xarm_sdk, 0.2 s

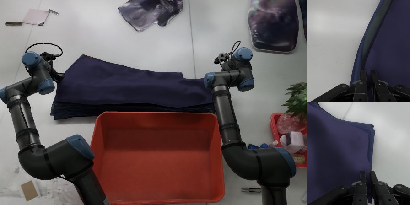R 915 -282 115, 14 13 -98, 57 -82 -3, 9. L 856 647 134, 26 2 -96, 15 -99 2, 9. Camera 146 52 1277, 47 3 -88, 6 -100 0
right.set_servo_cartesian([915.0, -282.1, 114.8, -178.2, -10.7, 34.2])
right.set_gripper_position(86)
left.set_servo_cartesian([856.2, 646.9, 133.6, 178.7, -15.1, 8.9])
left.set_gripper_position(89)

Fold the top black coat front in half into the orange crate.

right.set_servo_cartesian([911.8, -276.6, 140.5, -178.8, -10.5, 34.3])
right.set_gripper_position(4)
left.set_servo_cartesian([852.0, 643.2, 170.2, 177.3, -17.0, 8.7])
left.set_gripper_position(1)
